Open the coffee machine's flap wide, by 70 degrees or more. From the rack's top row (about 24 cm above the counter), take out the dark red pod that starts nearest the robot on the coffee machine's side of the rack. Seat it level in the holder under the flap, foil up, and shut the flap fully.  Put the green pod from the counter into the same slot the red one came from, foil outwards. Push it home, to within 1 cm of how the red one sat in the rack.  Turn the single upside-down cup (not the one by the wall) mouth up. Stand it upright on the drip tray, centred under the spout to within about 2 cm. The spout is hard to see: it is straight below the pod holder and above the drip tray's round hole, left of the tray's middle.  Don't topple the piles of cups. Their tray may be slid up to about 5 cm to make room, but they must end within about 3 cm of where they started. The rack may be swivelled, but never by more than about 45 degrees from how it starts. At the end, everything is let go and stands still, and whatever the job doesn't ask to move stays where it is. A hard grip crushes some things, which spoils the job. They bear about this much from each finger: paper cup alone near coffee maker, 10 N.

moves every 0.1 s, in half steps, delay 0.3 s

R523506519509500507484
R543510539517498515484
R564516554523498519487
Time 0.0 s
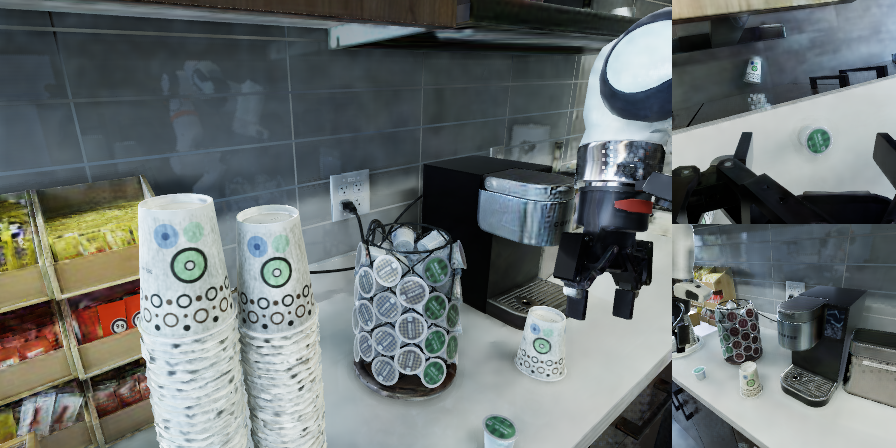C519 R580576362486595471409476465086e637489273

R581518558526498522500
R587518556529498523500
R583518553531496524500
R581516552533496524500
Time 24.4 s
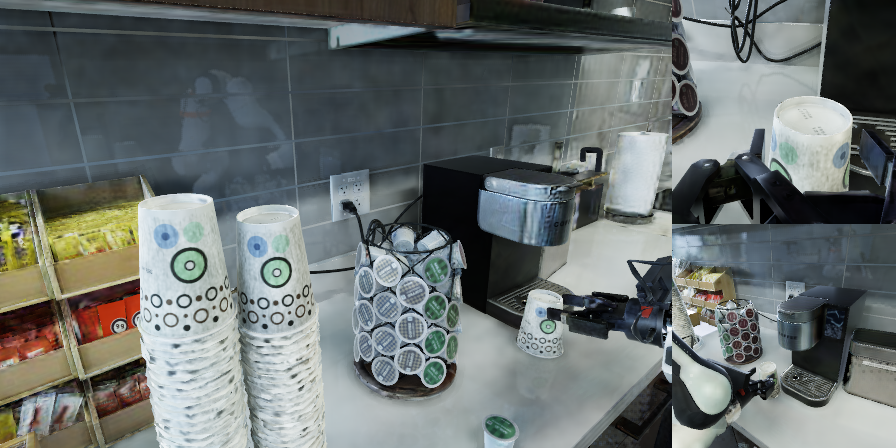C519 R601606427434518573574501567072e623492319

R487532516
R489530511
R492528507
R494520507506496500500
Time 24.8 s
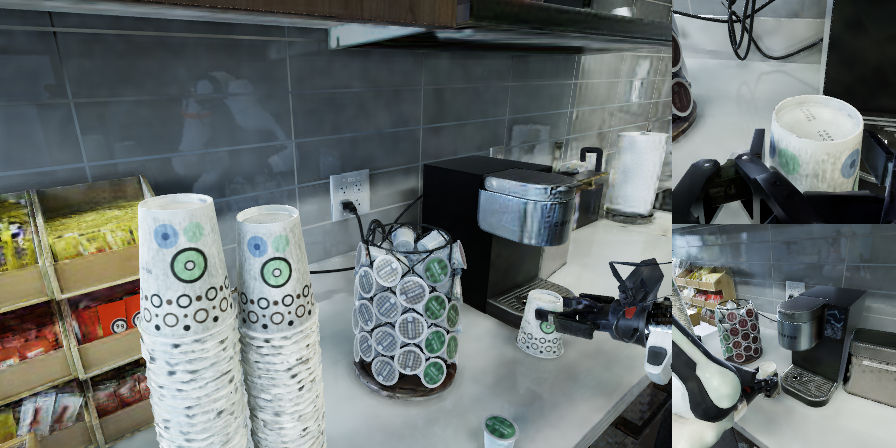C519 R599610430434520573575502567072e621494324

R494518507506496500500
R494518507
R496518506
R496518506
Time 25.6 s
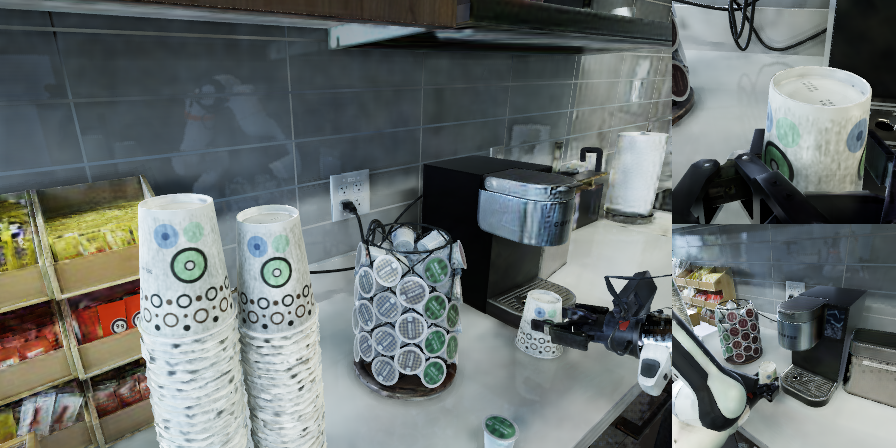C519 R598614430434518573574501567072e619497330

R499512503
R499512503
R499512503
R501510502
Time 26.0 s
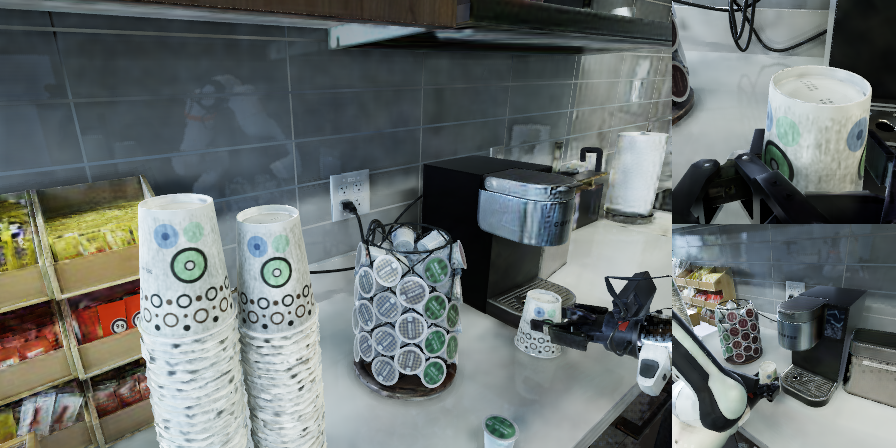C519 R598615430433518572574501567072e619498330

R501510502
R500510500
R500510500
R500508500
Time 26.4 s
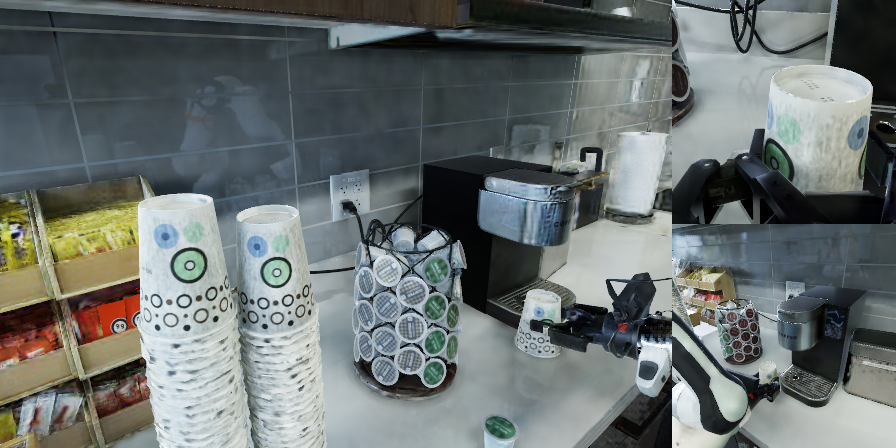C519 R598615430433517572573500568072e618498331

R500508500
R502508499
R502508499
R502508499
R502508499
R502508499
R502508499
R502508499
R502508499
R502496499
R502486499
R505468496
R508452493
R511434489
R516416485
R510418483
R510428481
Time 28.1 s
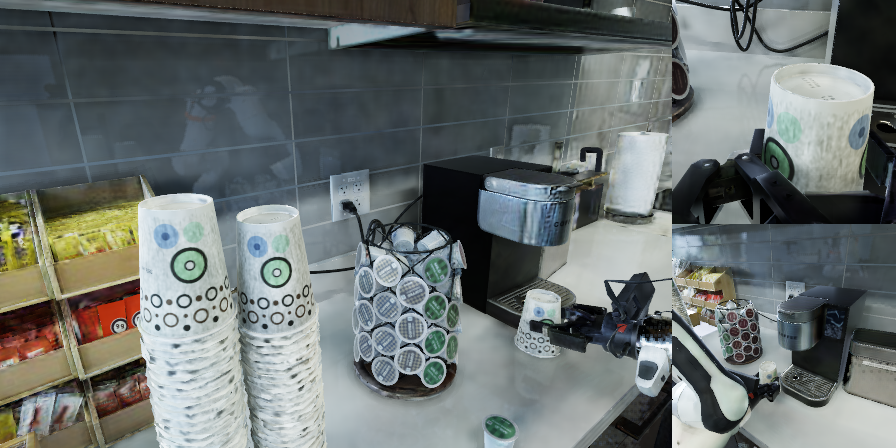C519 R598615431433518572573499568072e619497330

R506446478
R506460476
R503466475
R501468476
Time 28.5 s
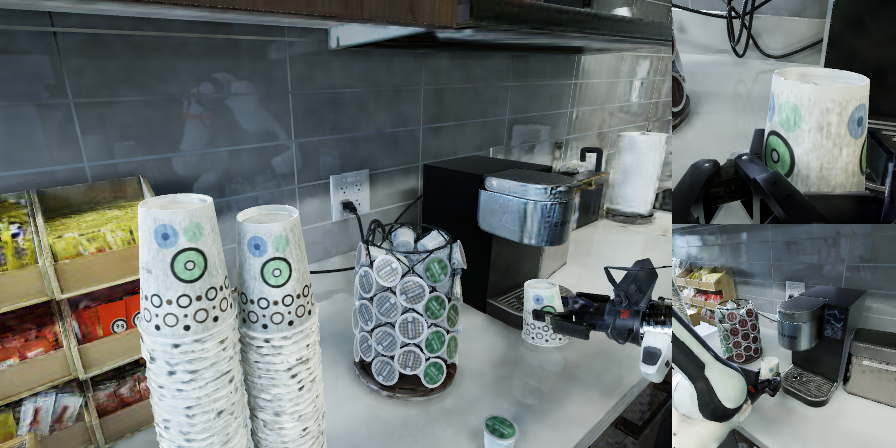C519 R599609432434519573574498567072e621495325

R501466480
R499466487
R496472495
R496482500
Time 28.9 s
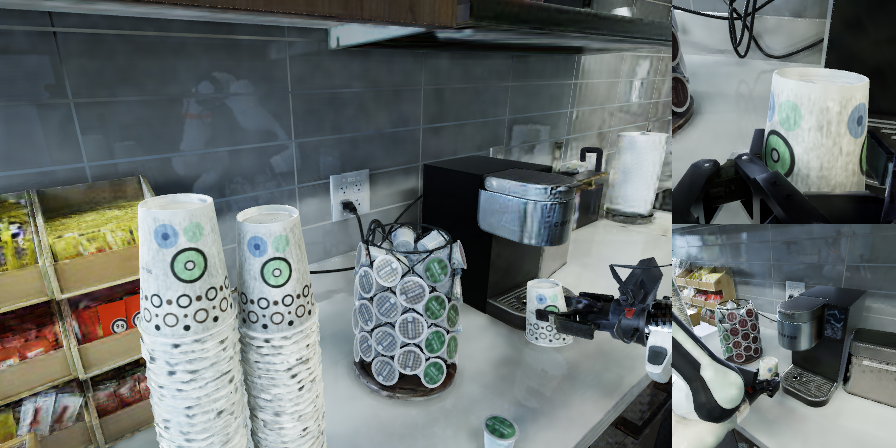C519 R600608429433519572573500568072e622494323

R494494502
R497504503
R497508503
R498508505
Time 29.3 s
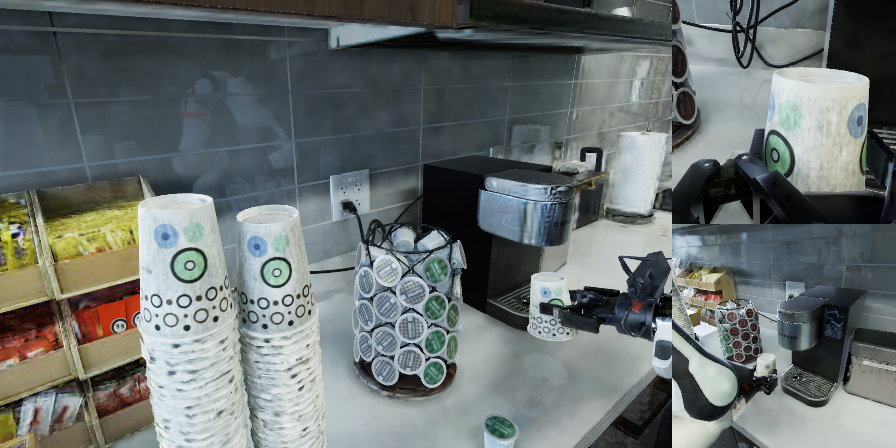C519 R600603428433517573574500568072e623492319

R500508504
R502508506
R502508506
R502506506
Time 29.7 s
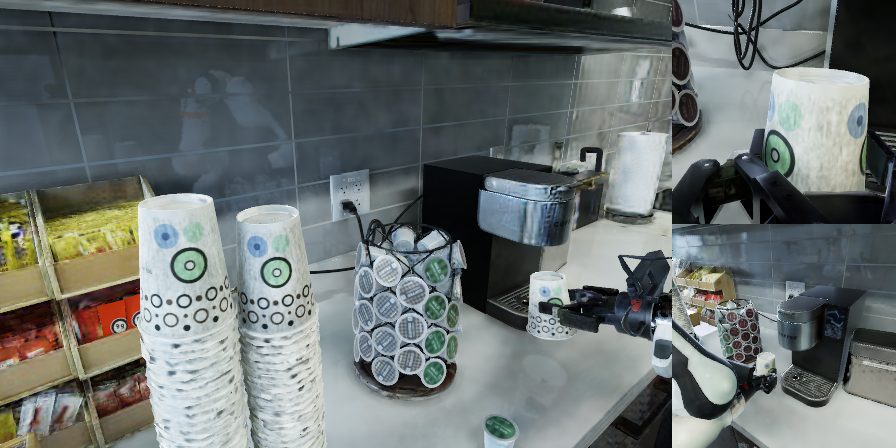C519 R599604428433517572573500568072e623492319

R500504506
R500502506
R500500506
R500498506
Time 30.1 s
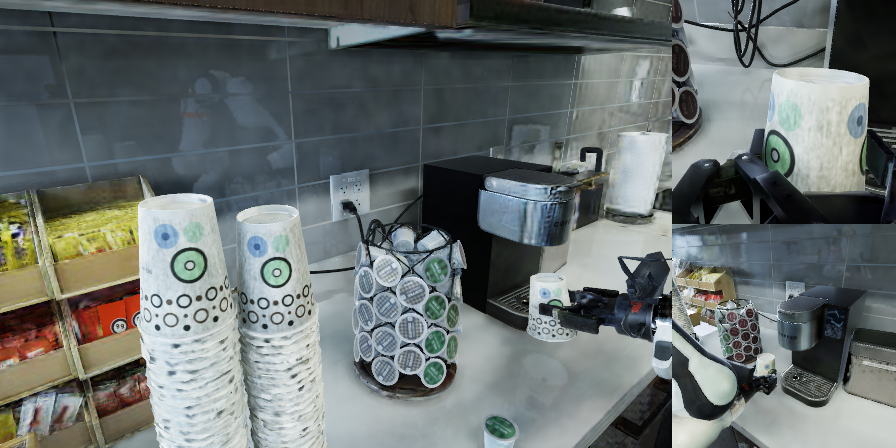C519 R600605428433518572573500568072e623492319

R500498504
hold
hold
hold
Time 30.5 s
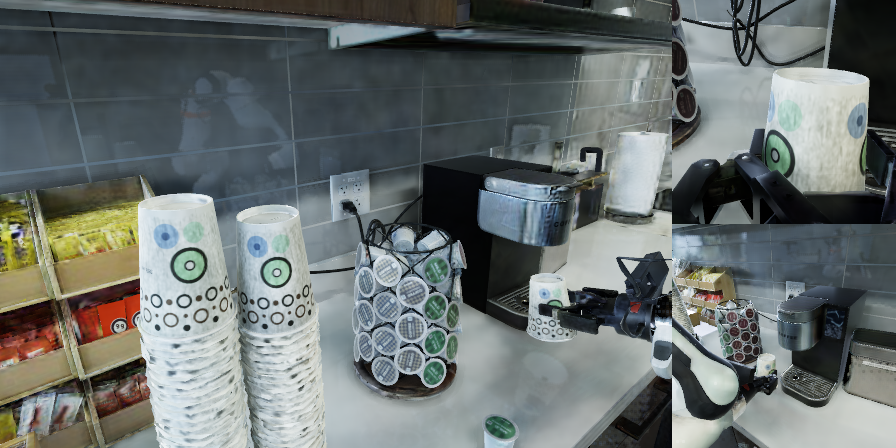C519 R600605428433518572573500568072e623492320

hold
R514492499510496494500
R529484497520490486500
R543480496528486478500
R554478496533484474500
R558478494535482473500
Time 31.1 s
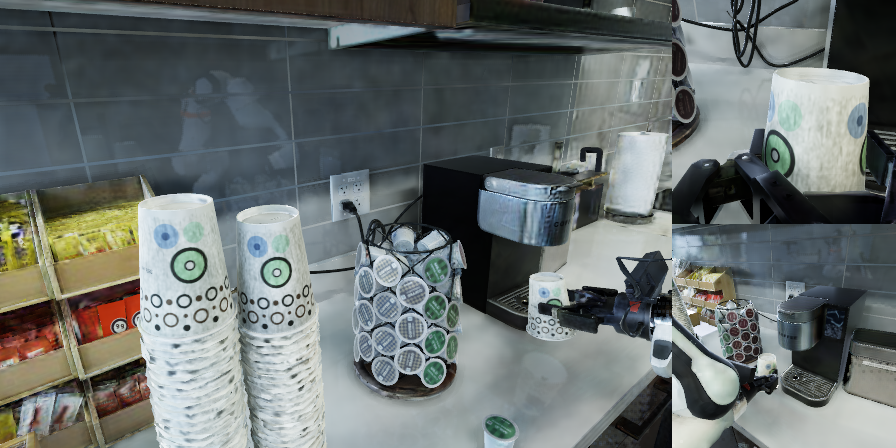C519 R600604429433517572572496569072e623492320

R558478494537482473500
R555480493536482471500
R554482494536482471500
R552482495536480471500
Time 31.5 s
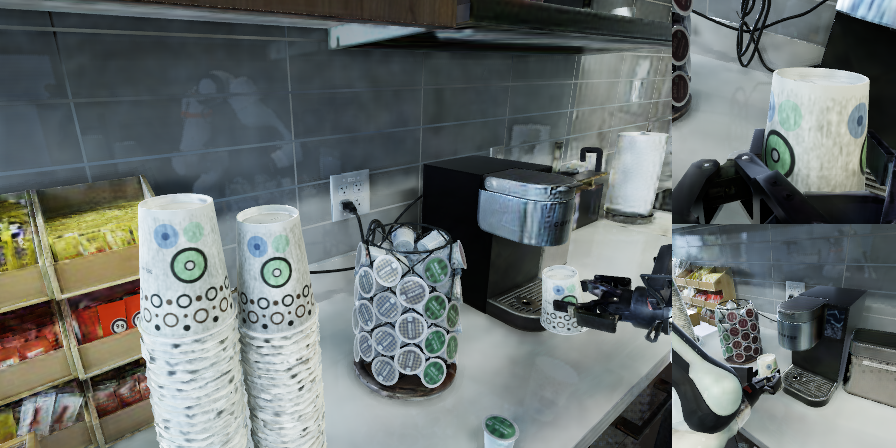C519 R608600428429514569565476572072e625493320

R552480495537480473500
R537488496562480450500
R525496497587480427500
R509502496604480414500
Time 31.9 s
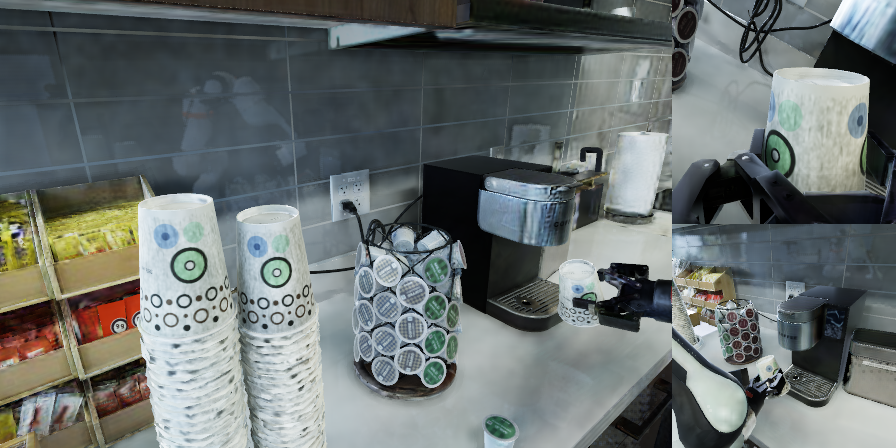C519 R615597428425512565554455571072e627493322

R502502493580482432500
R502502493587482427500
R502500495597482419500
R502498495608480410500
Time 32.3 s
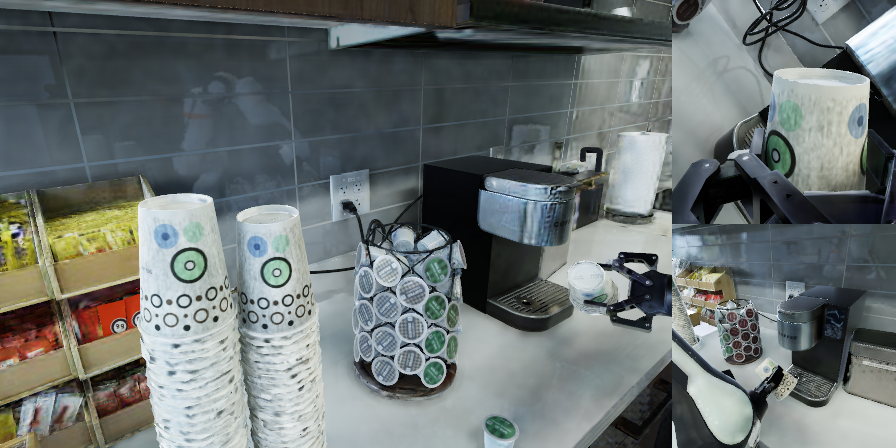C519 R618596428424512564526415546072e628494323

R502498495584484430500
R502498495589484426500
R504498494599482418500
R504498494610480409500
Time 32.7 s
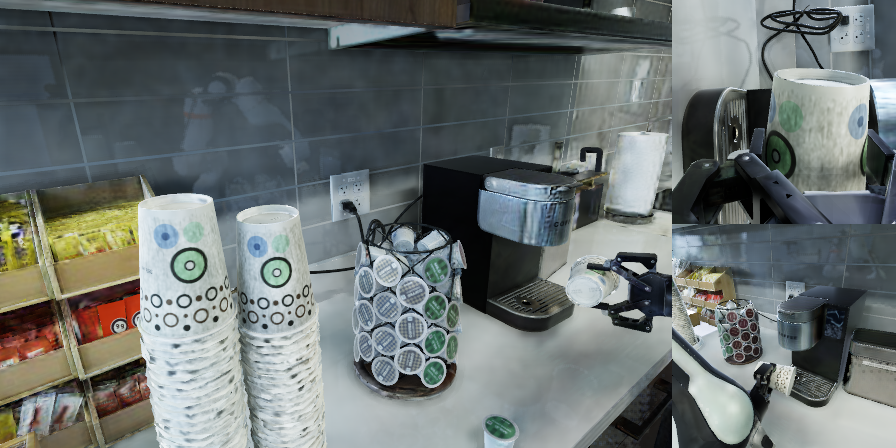C519 R618596428424512563487401504072e628494323

R502498495586484429500
R502498495591484425500
R513506506577484439500
R524512516570482449500
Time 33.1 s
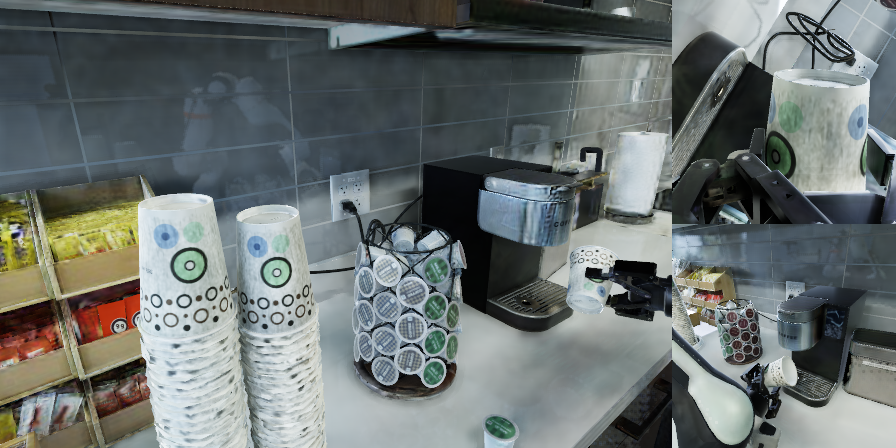C519 R618596428424512563453422459072e628494324

R533518528559482459500
R539526534553480464500
R532526526535484475500
R531526524532484477500
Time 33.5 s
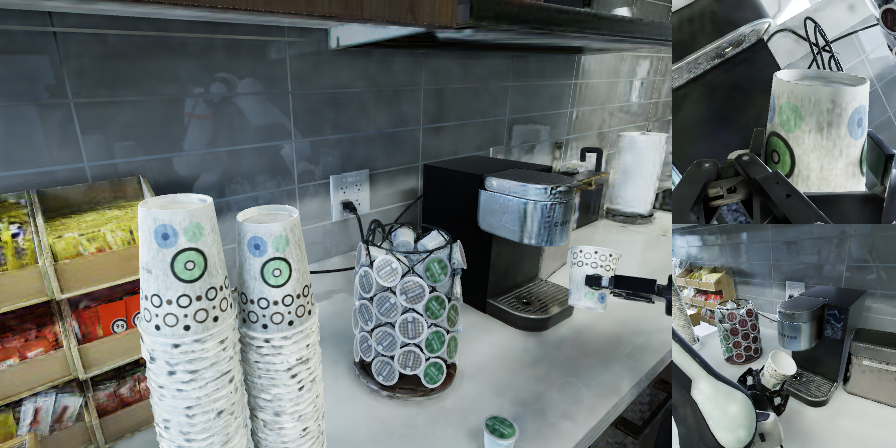C519 R619596430422510562441455433072e628496327

R528522521531486479500
R527516519531486479500
R522512513524488484500
R519512510521490487500
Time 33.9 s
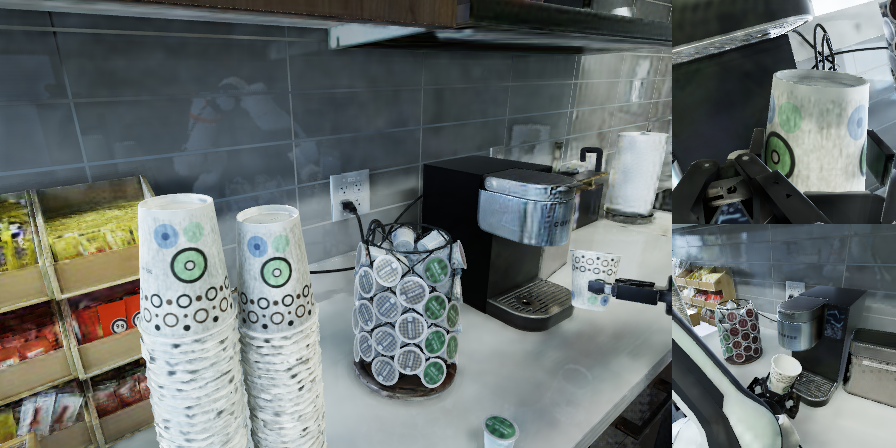C519 R624599434419508559441476423072e627502337

R516510509519490488500
R516508509521490487500
R517508510521490487500
R517508510521490487500
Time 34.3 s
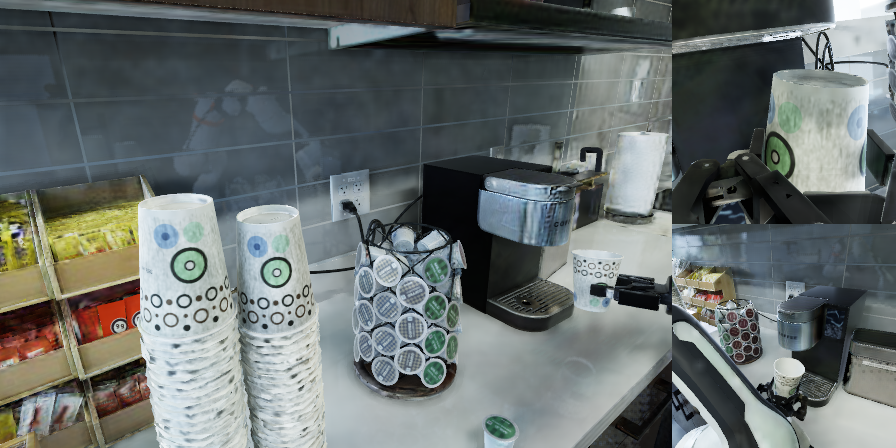C519 R626601436418508556443487419072e628505341

R516506509518492491500
R510506504514494492500
R507504502509494496500
R504500499507496497500
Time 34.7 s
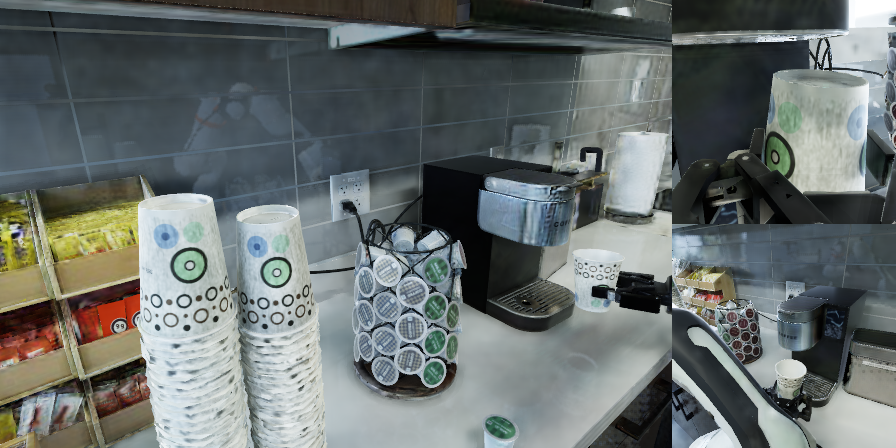C519 R628602438417508555445496417072e628507344

R503498497506496498500
R503498497506496498500
R503496497506496498500
R503496497
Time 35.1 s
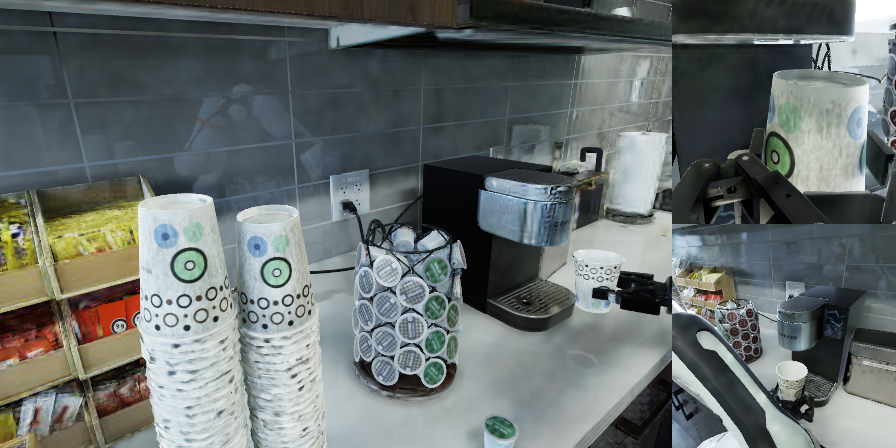C519 R628603439416508554446497416072e629509345

R504496499
hold
hold
hold
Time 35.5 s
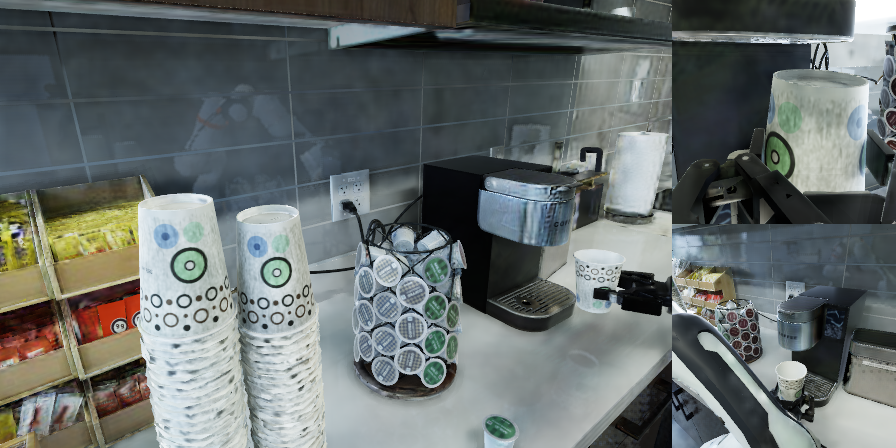C519 R629602438415508553447499415072e629509345

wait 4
R474502515
R450502531
R445504535
R435506547
R430506556499506498500
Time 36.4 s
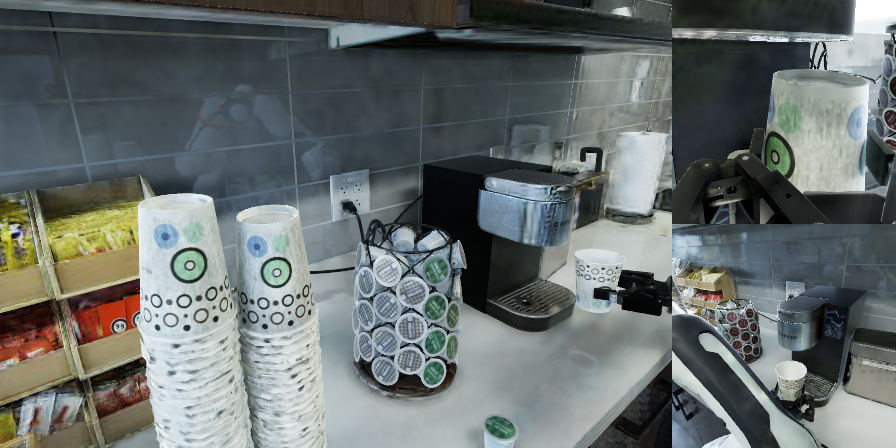C519 R625602439414507551449500414072e629509345

R444506550497508499500
R444506550497508499500
R451506550498508501500
R455506548496508501500
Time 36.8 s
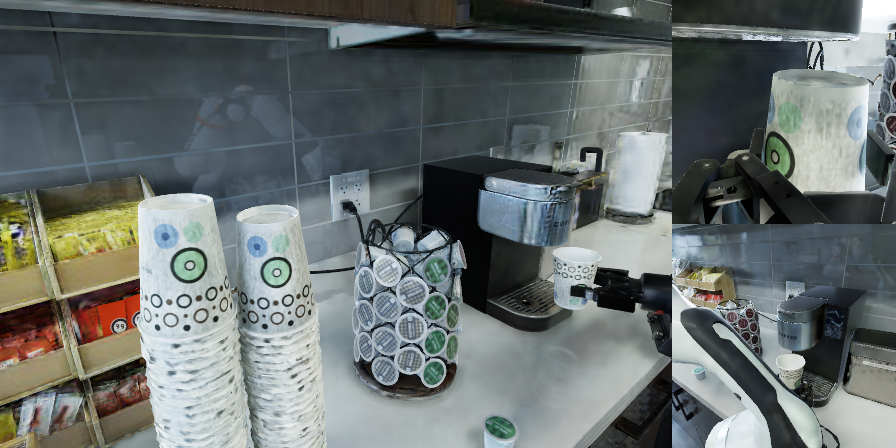C519 R616603444414507550450501413072e626509346

R465506542496508500500
R470512538496508500500
R477514535496508500500
R480516531494508500500
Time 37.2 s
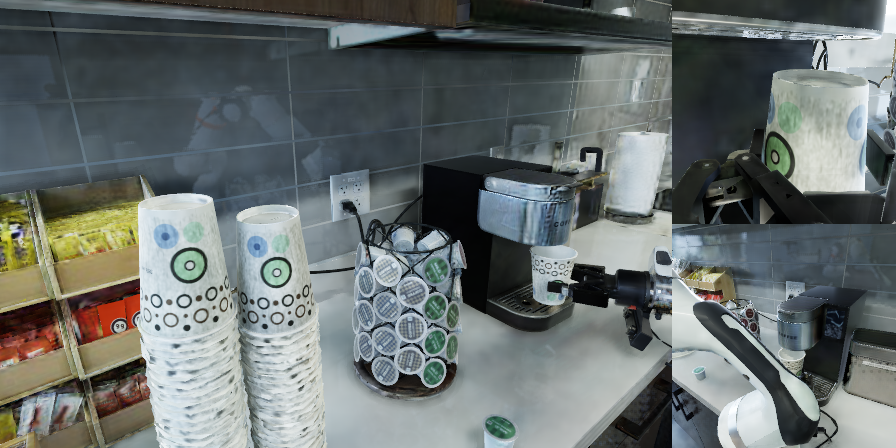C519 R608602449414506550450502414072e623510346

R482518531494508500500
R484518530494508500500
R485520527494508502500
R487522527494506502500
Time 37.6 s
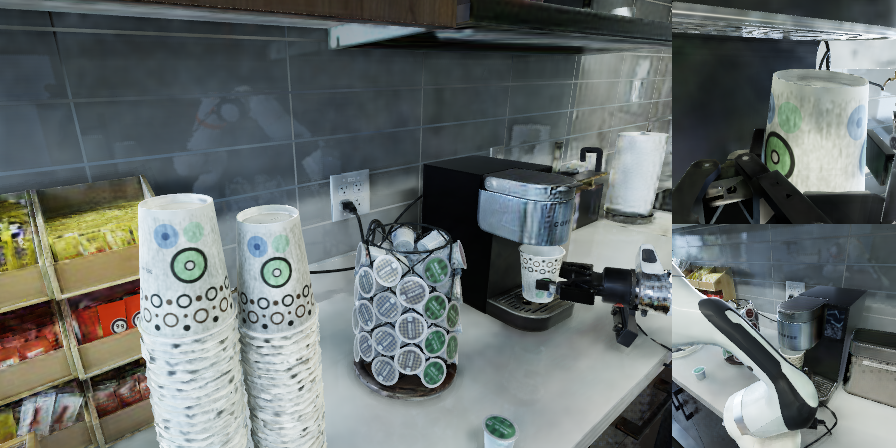C519 R604603451414506551449502414072e622510347

R487524527494506500500
R492522524496506500500e475516514
R496518523496508500500e477514511
R499514520496508500500
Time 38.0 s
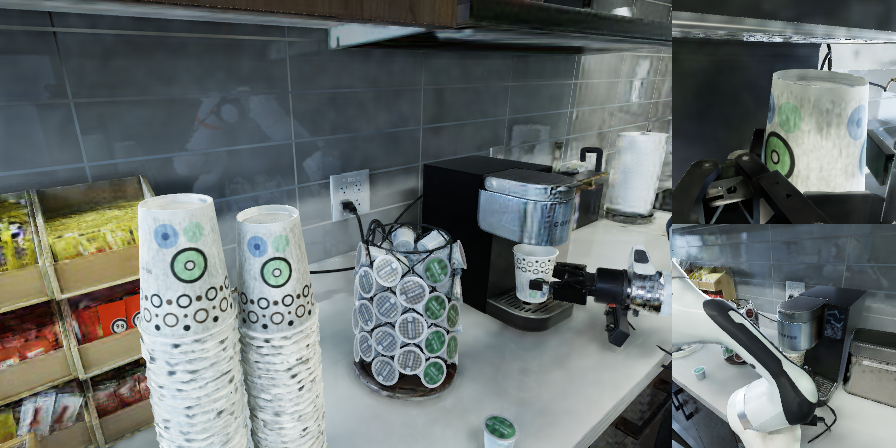C519 R602604452414506550450502414072e621511348

R502512516496506500500
R504510516496506500500
R506510515496506500500
R503510512496506500500
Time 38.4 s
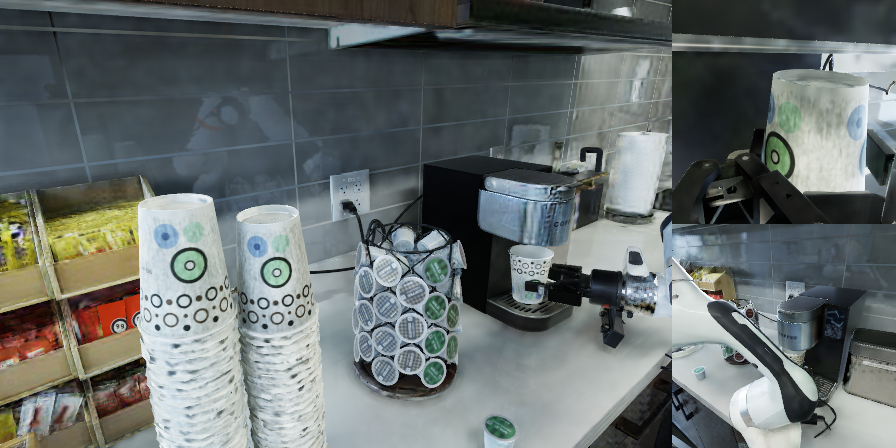C519 R601605453414506551449502414072e620512349

R501510508
R500506504
hold
hold
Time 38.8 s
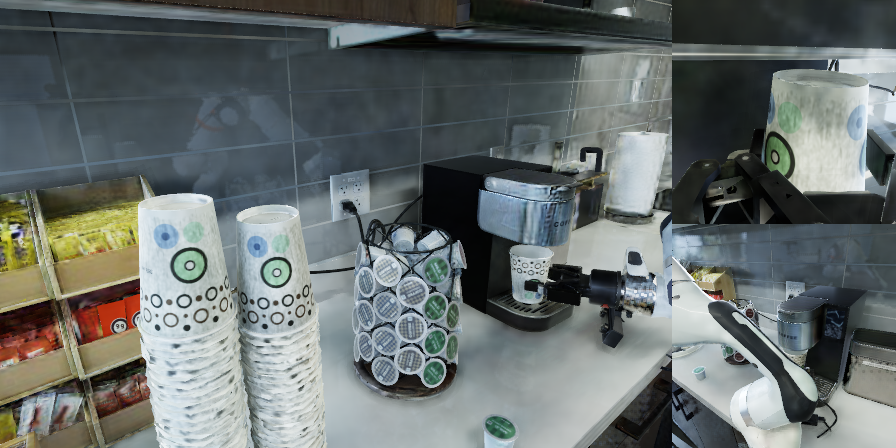C519 R602606455415507553447500415072e619512349

hold
hold
hold
hold
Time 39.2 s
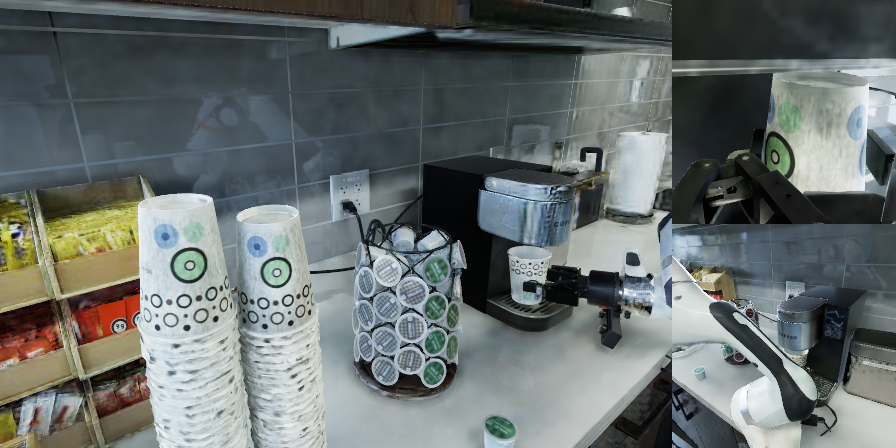C519 R602606455416508553447500415072e618513349

R499498498500500500516
R499498498500500500516
R499498498500500500513
hold
hold
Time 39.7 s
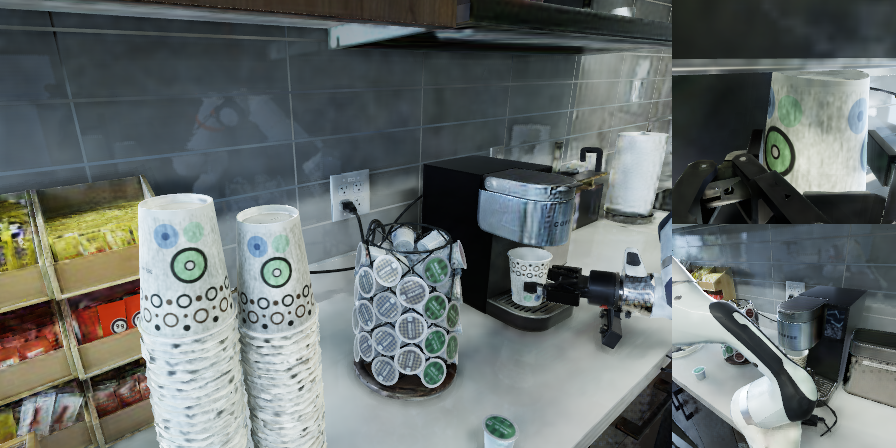C519 R602606455416508553447500415086e618513349

hold
hold
hold
hold
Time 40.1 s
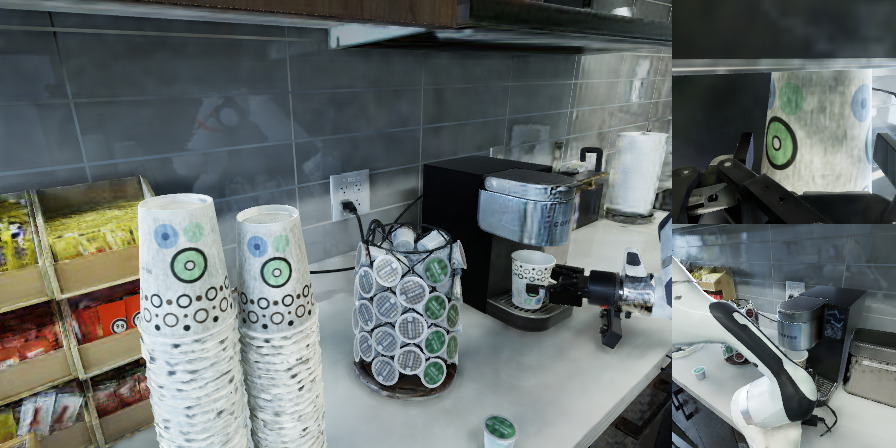C519 R602606455416508553447500416088e619512349

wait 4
R521498483
R546498469
R570496453
R583492439
R594466428499504498500
R596444423496510495500
R585412421491516488500
R574388421487522484500
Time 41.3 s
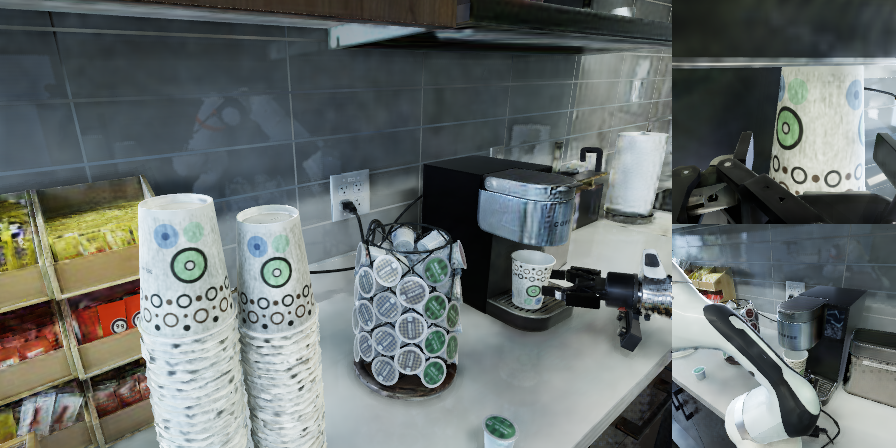C519 R613606451417510555445499417088e622510346

R539364429479524478500
R507348435473524476500
R475340441471524477500
R459338445471522477500
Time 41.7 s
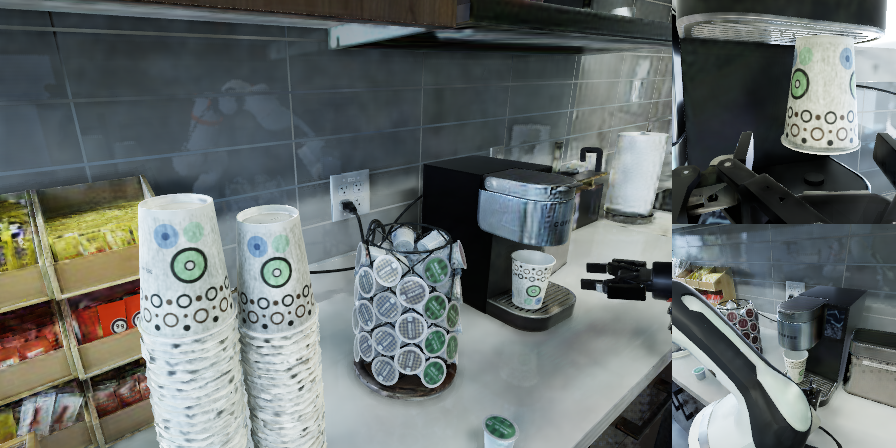C519 R629593443426525563435500424088e627498327

R457344446471522477500
R458352448471522477500
R462360453469522476500
R467370455468522474500
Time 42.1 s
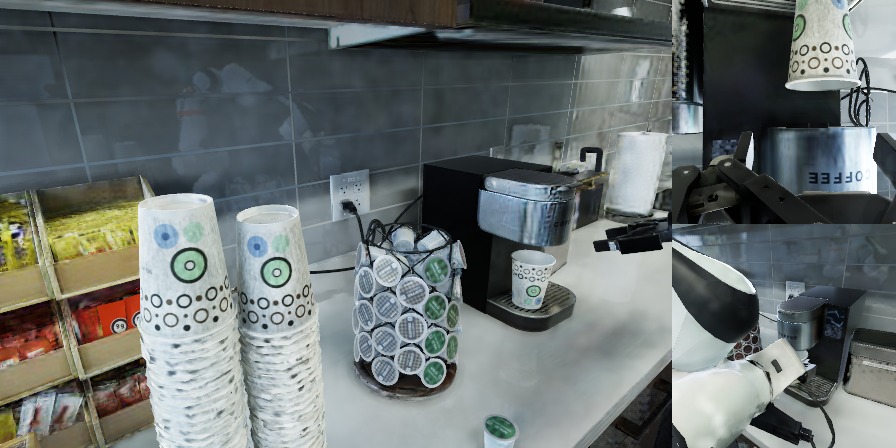C519 R627573439438543566427498432088e632488300

R473380459466524473500
R479388463463524472500
R491430478471518481500
R500474489479510491500
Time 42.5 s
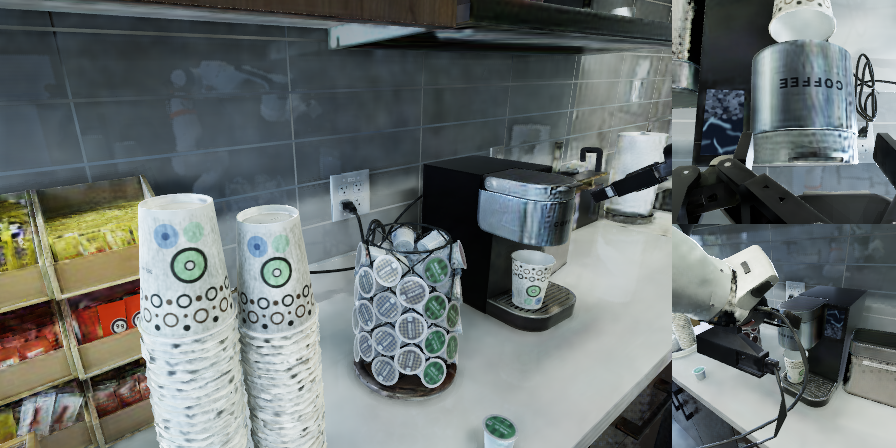C519 R620548433452560565420500441088e633488279

R512514497484504498500
R515534500485502500500
R511536500487500499500
R504534500487498499500
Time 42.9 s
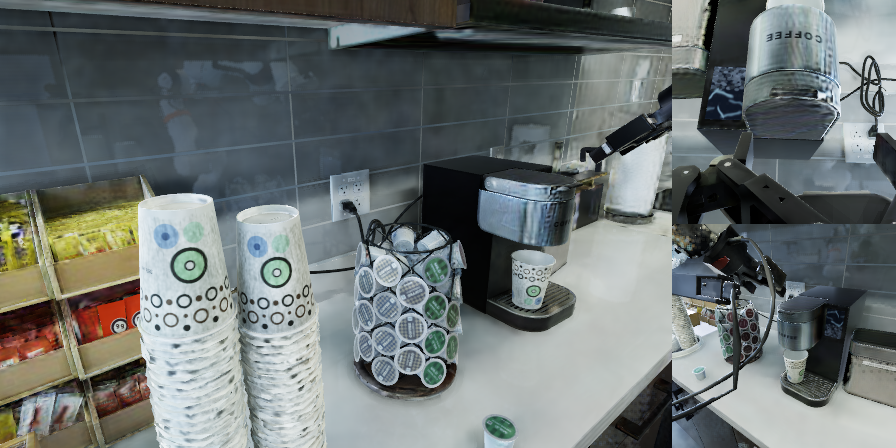C519 R618535431463567564415503448088e629489272

R503526503489498500500
R501516504493498498500
R500504506
R500496504
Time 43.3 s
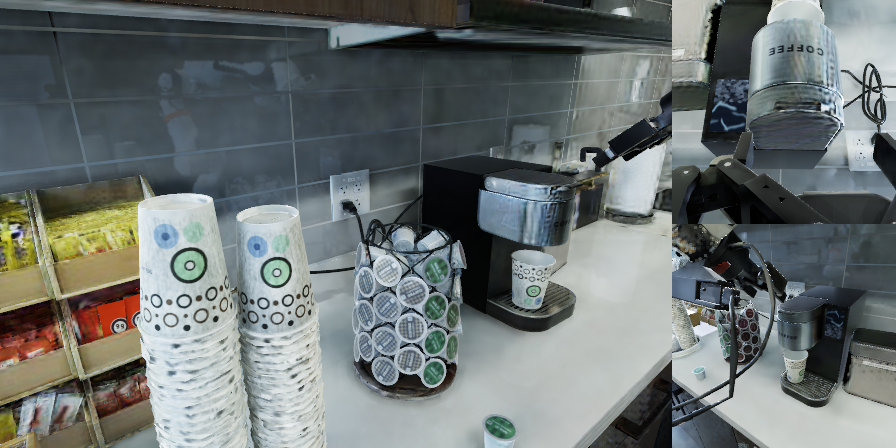C519 R619539430463570561415500448088e628488273

R498494501
R499494498
hold
hold
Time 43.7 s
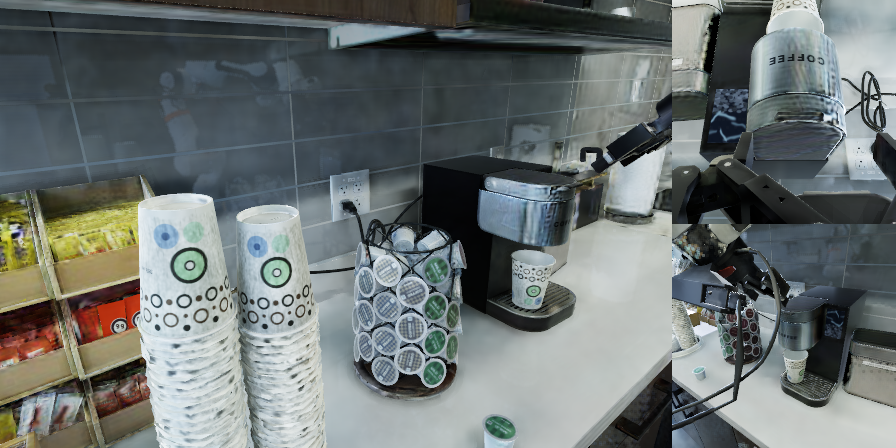C519 R619540431463571560415500447088e628488275

hold
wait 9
R499504498
R499504498
R490522517500500500480
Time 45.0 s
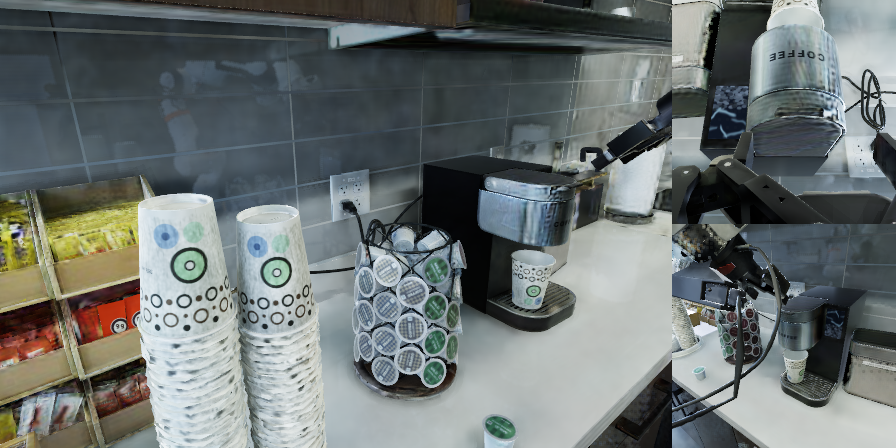C519 R619539431463571560415500447088e628488275

R481534533500500500480
R479536540501500502483
R479538549503502501493
R478534554
R478528554
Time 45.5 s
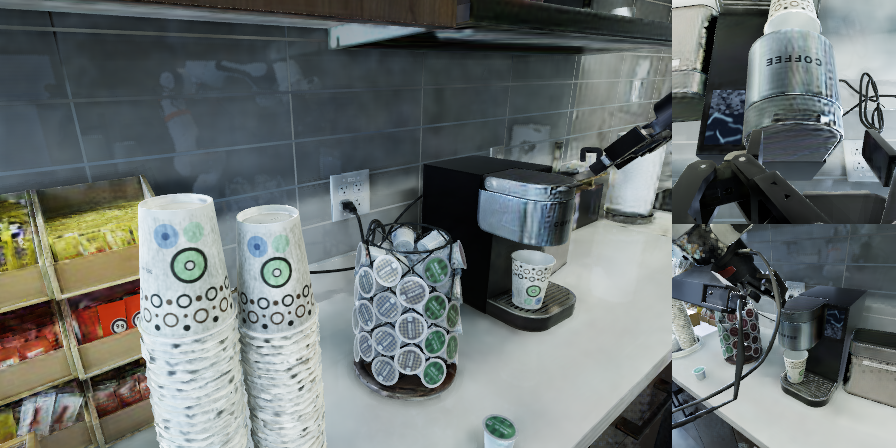C519 R618543432463572558415500447068e627488277

R479522549505500502500
R485512543505498502500
R486506540507498502500
R488502541507498502500
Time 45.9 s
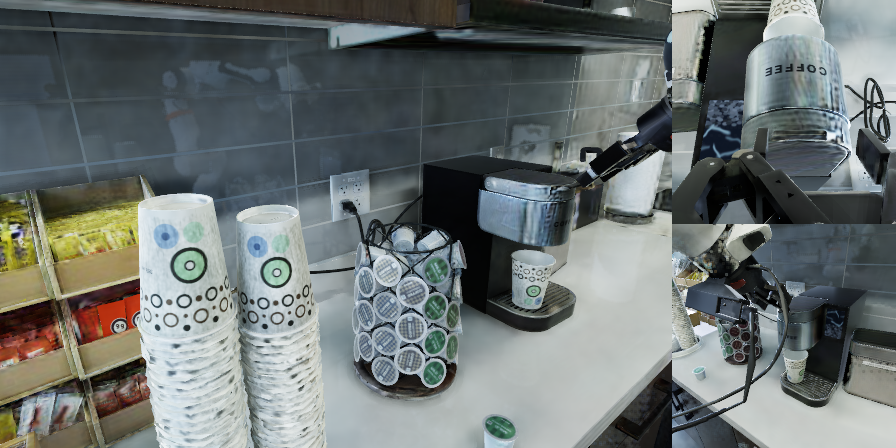C519 R616548435464573558415499448068e627487280

R486502542507500502500
R486504542507500502500
R485506543507500502500
R486504540507498502500
